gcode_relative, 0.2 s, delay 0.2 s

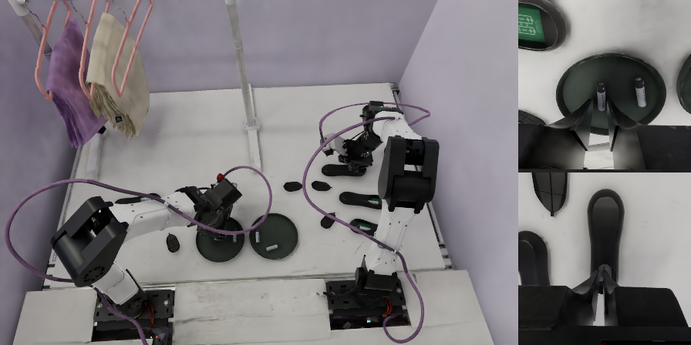R 381 -339 31, 2 32 -95, 100 -3 1, 4. L 185 93 20, 25 -7 -97, -30 -95 -1, 22. Camera -166 -26 967, 50 -1 -86, -5 -100 -1

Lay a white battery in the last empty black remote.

T1 G91 G1 X-0.2 Y0.1 Z0.4 A0.0 B-0.2 C0.0 S3.4
T2 G91 G1 X-0.4 Y-0.1 Z-0.1 A0.0 B0.0 C0.0 S22.2
